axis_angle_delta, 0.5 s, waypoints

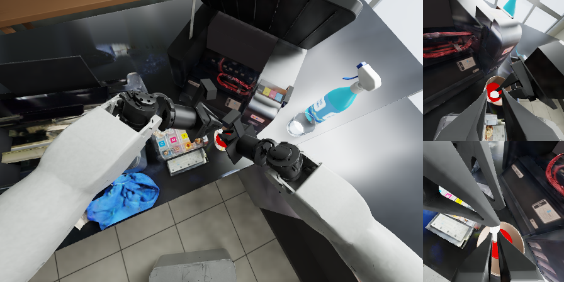R 754 -130 63, 55 50 -67, 66 -75 -2, 8. L 774 -109 112, 8 -83 -55, -89 -31 33, 27. Base. Camera 598 -46 535, 28 -10 -96, -7 -99 8

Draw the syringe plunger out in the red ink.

right position: 0.4 -0.2 0.1; rotation: 0.29 -0.88 -0.38 1.1; gripper: 0.0
left position: 0.1 -0.8 -0.9; rotation: 0.48 0.87 -0.08 0.3; gripper: 2.1
base: 0.0 0.0 0.0
